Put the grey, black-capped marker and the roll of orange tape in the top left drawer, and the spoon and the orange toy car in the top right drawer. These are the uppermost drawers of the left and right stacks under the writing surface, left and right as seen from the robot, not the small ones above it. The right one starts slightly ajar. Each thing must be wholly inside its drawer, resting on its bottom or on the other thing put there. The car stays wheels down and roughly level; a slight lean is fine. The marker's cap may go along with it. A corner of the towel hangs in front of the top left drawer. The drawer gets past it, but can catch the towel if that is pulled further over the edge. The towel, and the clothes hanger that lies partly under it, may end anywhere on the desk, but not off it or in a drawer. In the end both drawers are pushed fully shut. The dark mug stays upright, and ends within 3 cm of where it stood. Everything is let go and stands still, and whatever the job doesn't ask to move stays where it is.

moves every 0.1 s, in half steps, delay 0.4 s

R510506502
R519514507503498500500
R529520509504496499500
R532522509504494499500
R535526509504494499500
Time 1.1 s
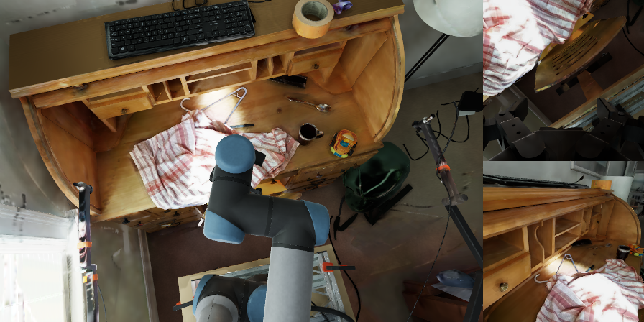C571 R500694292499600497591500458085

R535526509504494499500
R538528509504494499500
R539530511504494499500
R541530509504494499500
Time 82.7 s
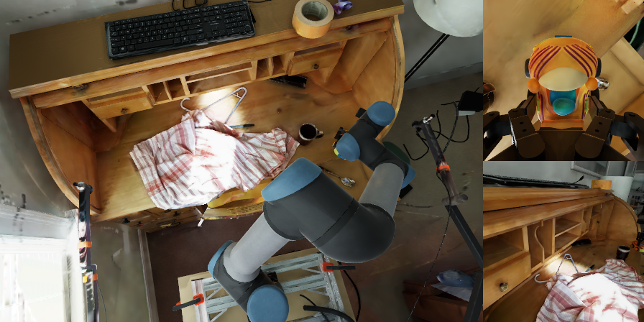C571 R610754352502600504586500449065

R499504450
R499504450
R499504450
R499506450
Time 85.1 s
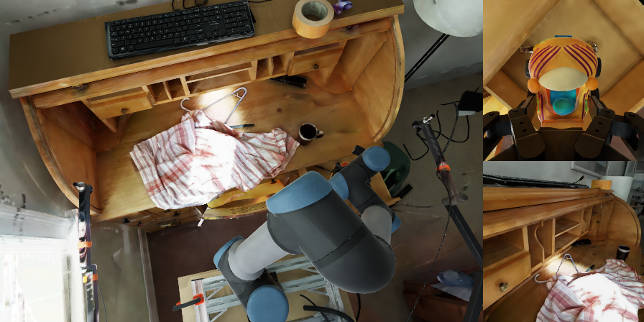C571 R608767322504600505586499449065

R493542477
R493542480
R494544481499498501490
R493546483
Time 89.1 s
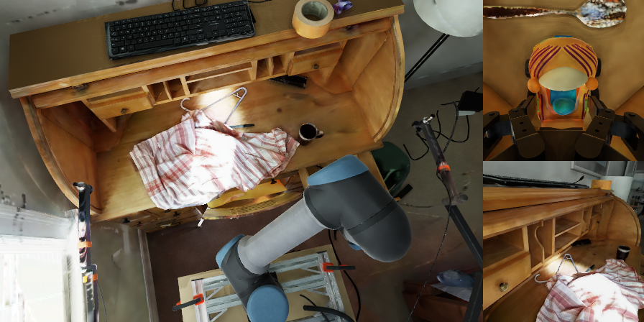C571 R604803313503600504587499450065

R501504499
R501502499500500500515
R501502499500500500515
R501500499500500500515
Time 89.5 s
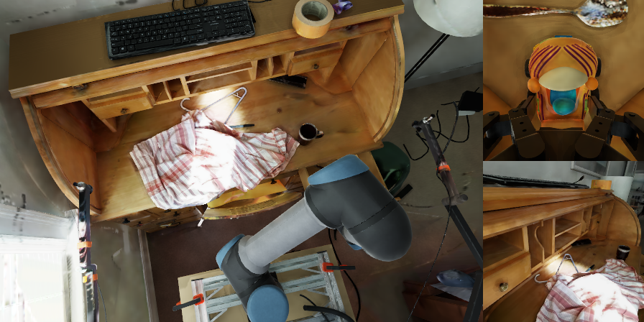C571 R604804313503600504587499450065

R501500499500500500515
R501500499500500500515
hold
hold
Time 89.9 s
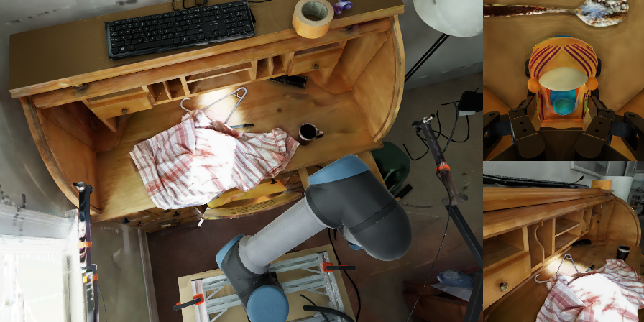C571 R604804313503600504587499450065

hold
hold
hold
hold
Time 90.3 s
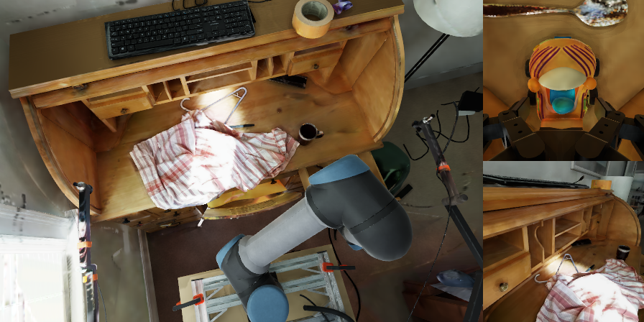C571 R605804312503600504587499450080

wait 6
R500488500
R499476499
R499464499
R499454499
R500458500
R501456499501498501500
R502454496503494500500
R503452495503492500500
R505450493504492499500
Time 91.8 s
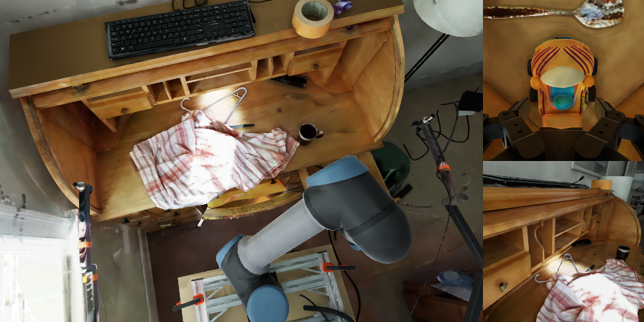C571 R604802312503600504587500450080

R505448493503492497500
R505448493503492497500
R505446493503492497500
R505448493503492497500
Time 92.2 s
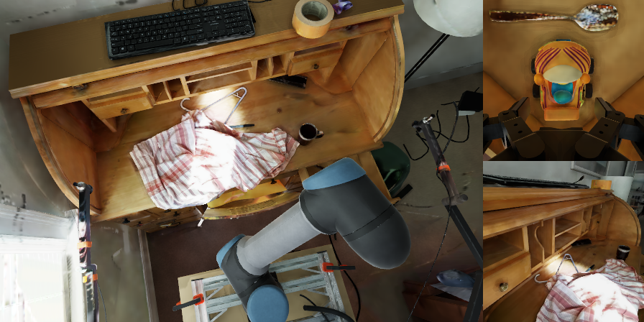C571 R605797312503600505587500451080

R508452488506490498476
R514454482506488498476
R515458478507486496476
R518460476507484496490
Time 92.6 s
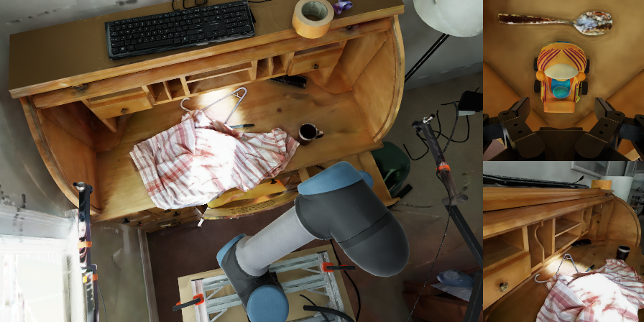C571 R605791311503600506589500455080

R519460473507484496483
R520460471509482498500
R520460471509482498500
R518466476506486498500
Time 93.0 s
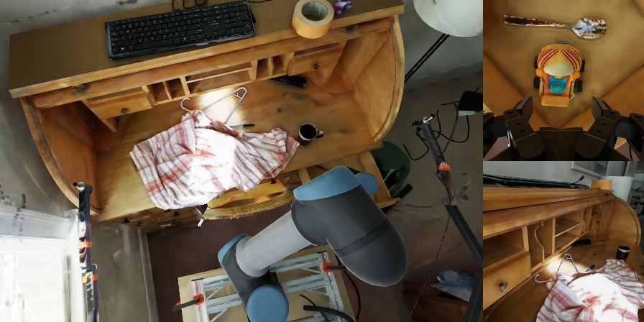C571 R607785310504600509591500459066

R520470474506486498472
R521474473506486498472
R523474469507486499472
R525474467509484498490
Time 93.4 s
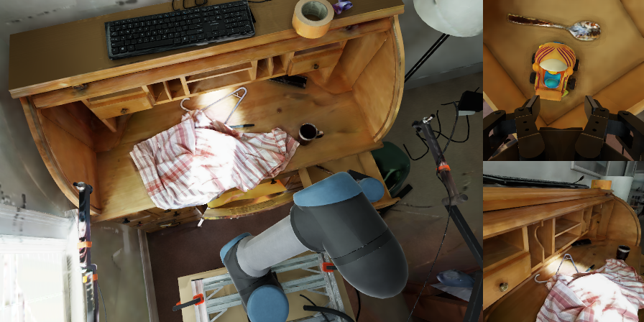C571 R609782307504599512594500465056

R526474466509484498479
R528476465509484498493
R526476463509484498500
R523478469507486499500
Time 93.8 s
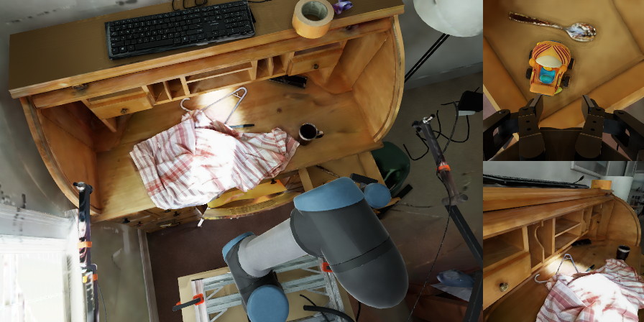C571 R611778304504599515596500470049

R524482470507484499479
R527486470509484498479
R530490468509482498479
R533492468510480499490
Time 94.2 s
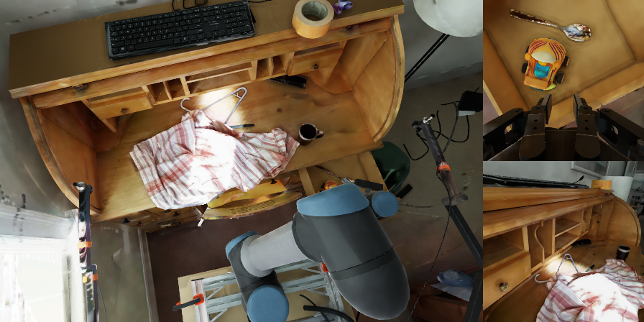C571 R615775299504598519597501478028

R534494467510480499486
R534494467511480498500
R536498471511480498493
R537506472513480499493
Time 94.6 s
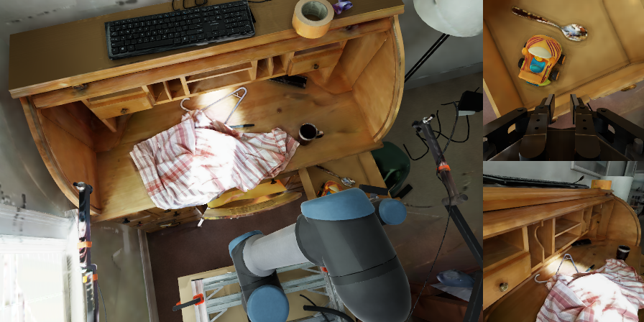C571 R618774296503597523599501484014

R537512475513480499493
R538516477511480501493
R539520478511480501500
R538520480511482501500
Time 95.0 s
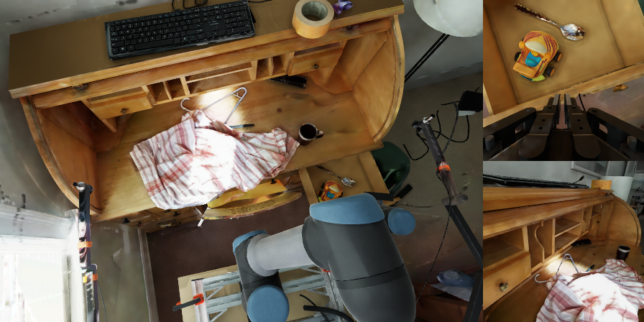C571 R622774292501596527600501493007

R535524482511482501500
R533528486511484501500
R532532488511484501499
R532534490511484501499
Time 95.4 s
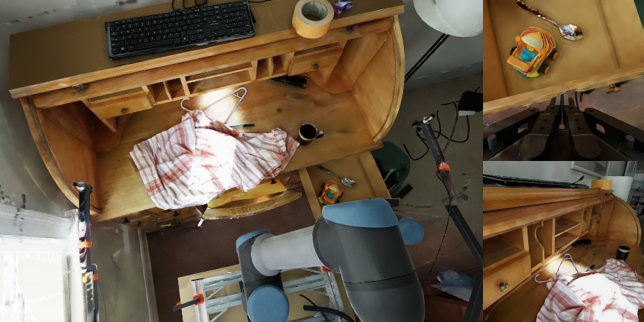C571 R627775289499595532600501501001

R532536490511484501499
R533536492510484502499
R533538492510486502499
R526530493510488502499
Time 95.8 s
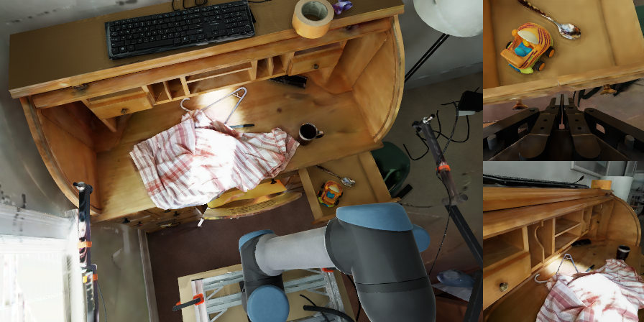C571 R631779287496593536600501508001

R524532497507488502499
R521534500507490502499
R521538503506488500499
R521542505506488500499
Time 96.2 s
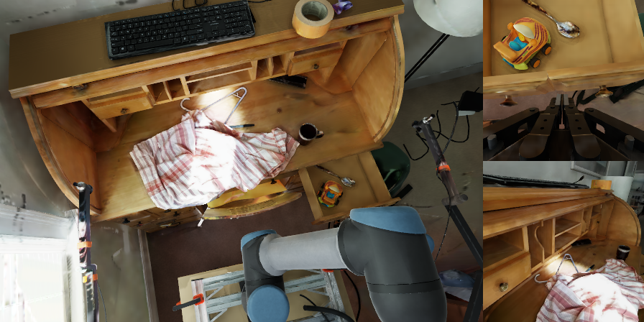C571 R635783286493591540599501515001

R522544507506488500499
R521544508507488502499
R521544508507490502499
R517536507506492500499
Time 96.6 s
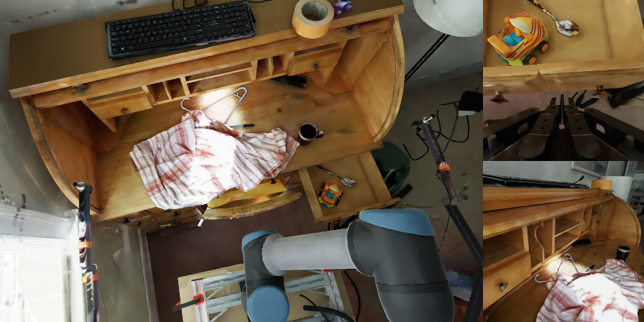C571 R638787286491590542598501520001

R512534511506494500499
R509534516
R506532519
R500524524
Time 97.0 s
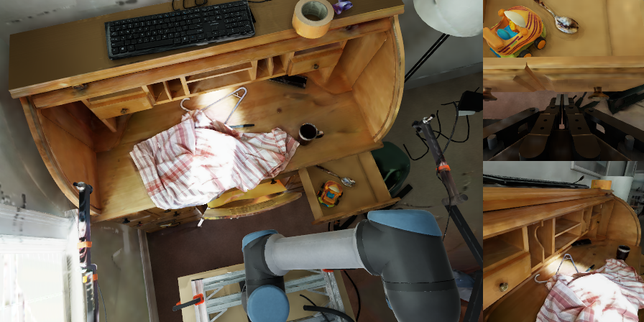C571 R640792287489589544597500524001

R495516531
R491510538
R489506542
R488504543
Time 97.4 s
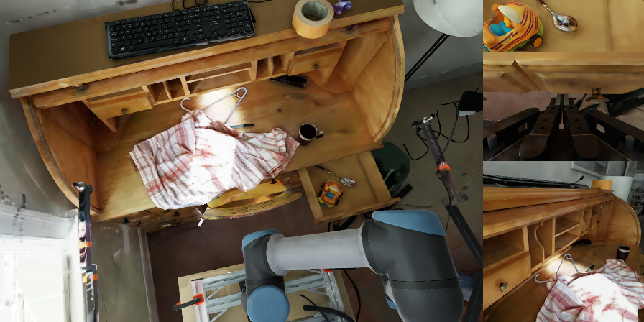C571 R641796289488588546597500526001

R487502546
R486502547
R486500550
R486500550
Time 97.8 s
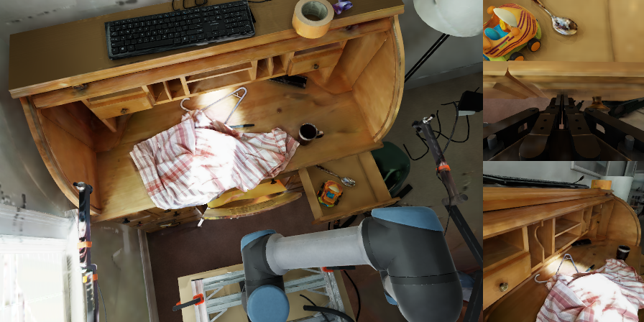C571 R641797293488588546596500526001

R484500552
R484500552503500500499
R484500552
R484500552
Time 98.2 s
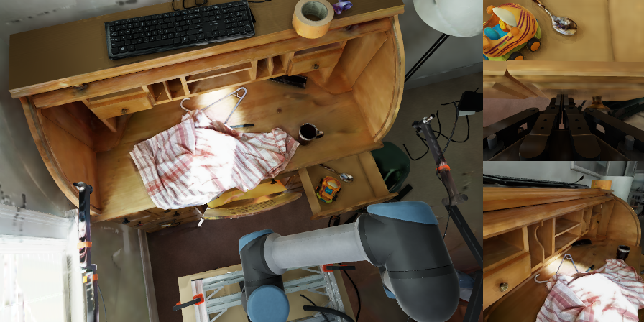C571 R640798297488588546596500526001

R488500540
R486500542
R488500543503500503499
R486500547
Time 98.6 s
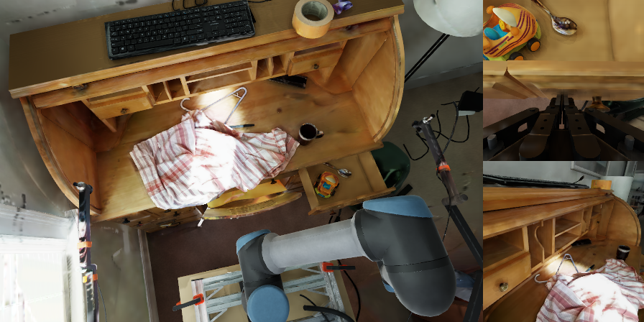C571 R638798303488588546596500526001

R484500549
R484500552504500502499
R484500552
R484500552
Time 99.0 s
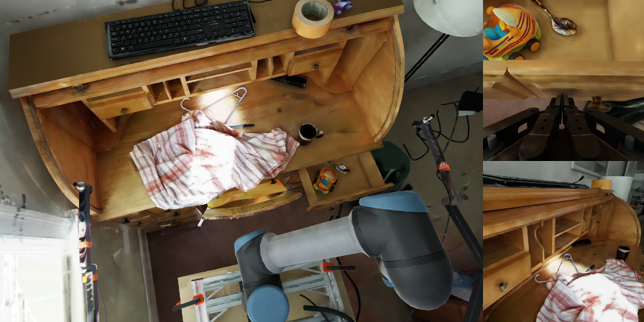C571 R637798308488588547597500526001

R484500552504498502499
R488502540
R486502542
R486502542506500500499
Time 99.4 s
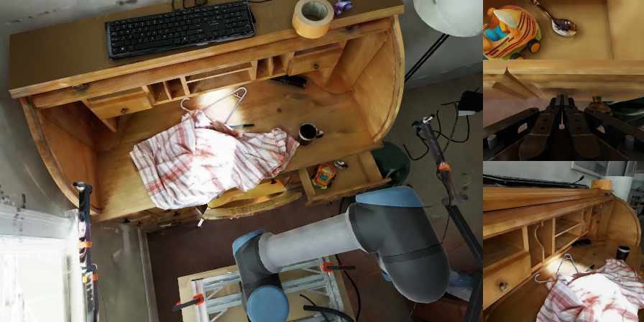C571 R635798314487587548597500526001

R485502546
R484500549507500502499
R484500552507500502499
R484500552507500502499
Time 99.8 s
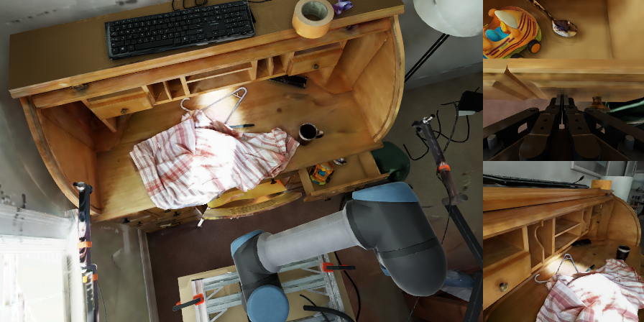C571 R634798319486586549596500526001

R484500552507500502499
R484500552507500502499
R486500542
R486500542
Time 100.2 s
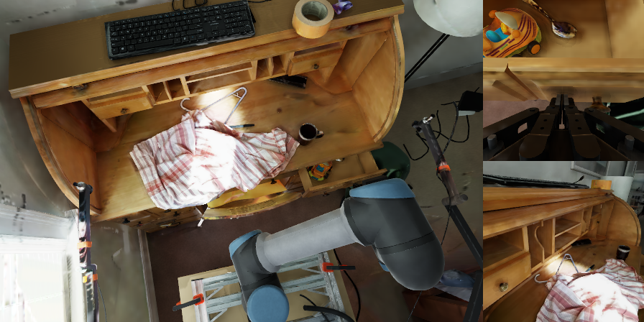C571 R632798324486585551597500526001

R486500542505498503499
R485500546507498502499
R484502549507498502499
R484502552507500502499
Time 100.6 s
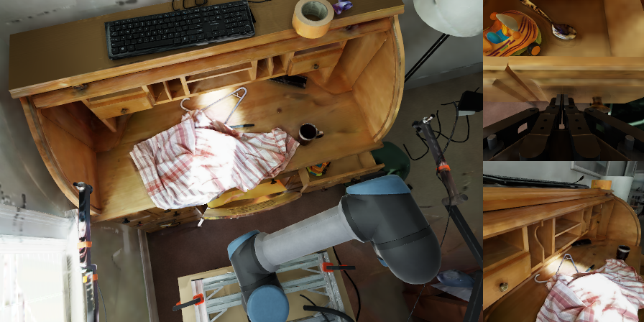C571 R631798329486584553597500526001

R484500552507500502499
R484500549507500502499
R485500546507500502499
R486500542507500502499
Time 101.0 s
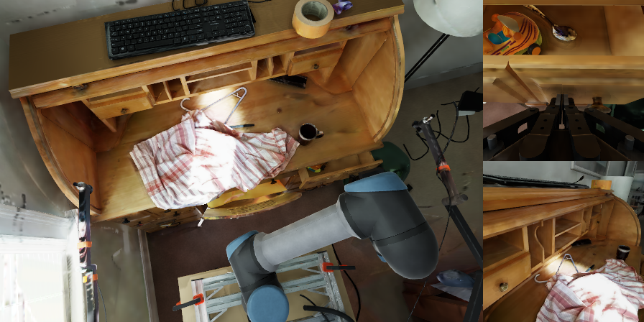C571 R630798335485582555596500526001

R486500539
R488500535
R490500533
R490500531
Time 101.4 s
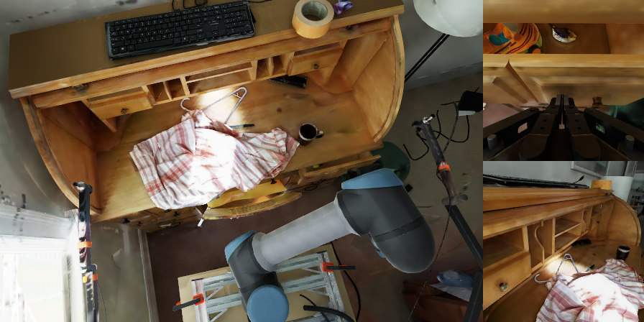C571 R628798339485581557597500526001

R490500528
R490500525
R492500524501498501499
R492500521
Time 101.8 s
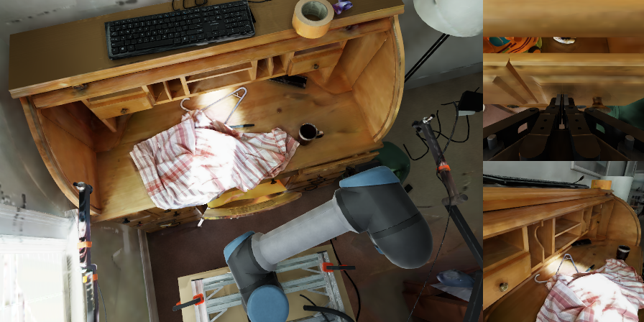C571 R627798344485580558597500526001

R493500519
R493500517
R493500517
R494500514
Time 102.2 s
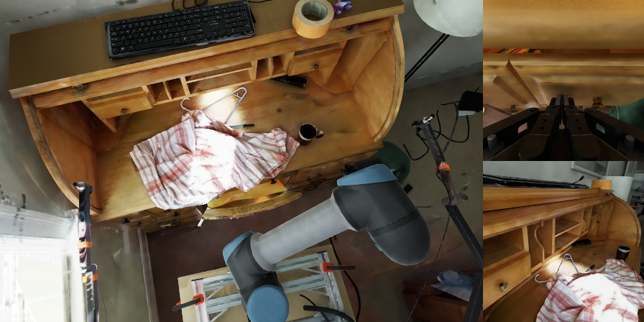C571 R626798347484579559597500526001

R494500514
R495500512
R495500512
R495500512
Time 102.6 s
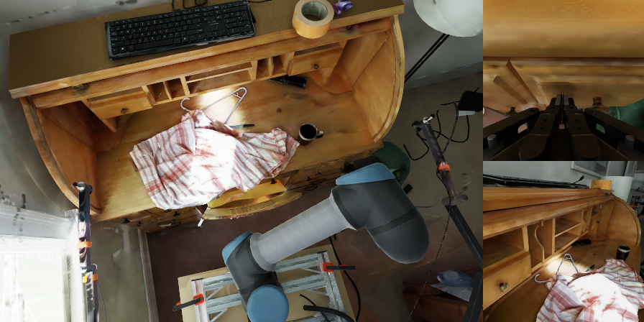C571 R626798348484579559596500526001

R494500511
R495500510
R495500510
R495500510
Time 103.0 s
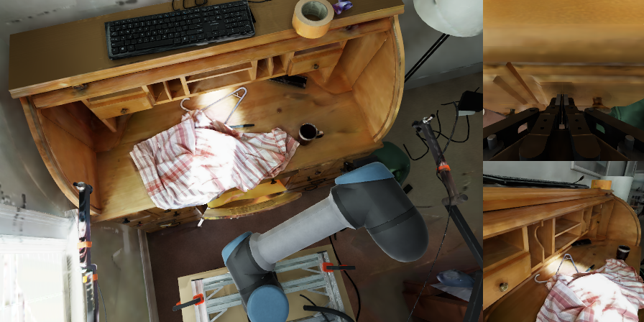C571 R625798350484579559596500526001

R494500511
R494500511
R494500511
R495500510
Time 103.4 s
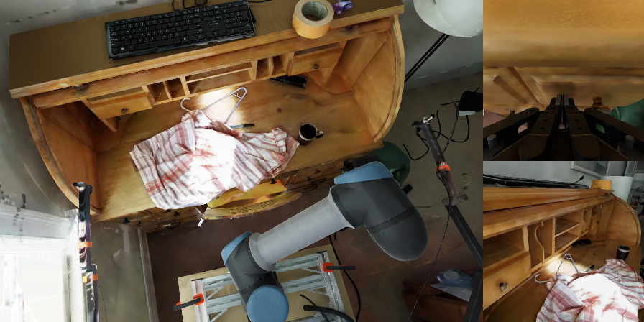C571 R625798350484579559596500526001

R495500507
R497502505
R497502505
R497500505
